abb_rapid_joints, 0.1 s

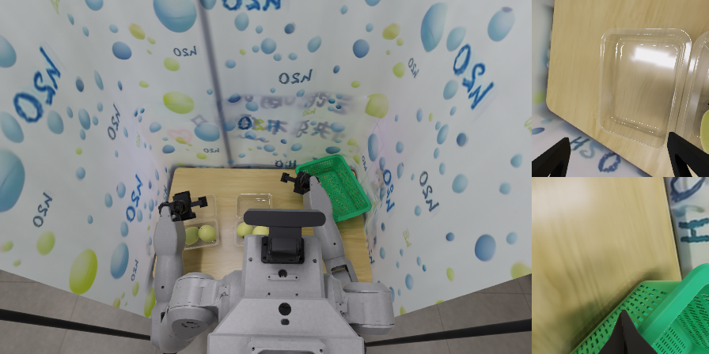R joints -12 -8 16 100 74 -32 79, 614 -101 104, 45 14 -88, 87 -27 41, 0. L joints -13 22 19 -124 -56 12 84, 454 395 174, 53 -7 -84, -83 -26 -50, 73. Camera -115 30 1343, 53 2 -85, 3 -100 -1
T_ROB_R: MoveAbsJ [-12.2,-7.6,15.9,99.5,74.4,-31.9,79.3], vmax, fine, tool0;
T_ROB_R: g_MoveTo 0.0;
T_ROB_L: MoveAbsJ [-12.7,22.1,18.9,-124.2,-55.7,11.7,83.5], vmax, fine, tool0;
T_ROB_L: g_MoveTo 73.2;

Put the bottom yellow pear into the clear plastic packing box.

T_ROB_R: MoveAbsJ [-12.6,-8.0,15.6,99.3,74.2,-31.6,79.4], vmax, fine, tool0;
T_ROB_L: MoveAbsJ [-8.7,23.8,18.2,-118.6,-50.1,9.8,84.8], vmax, fine, tool0;
T_ROB_L: g_MoveTo 64.0;
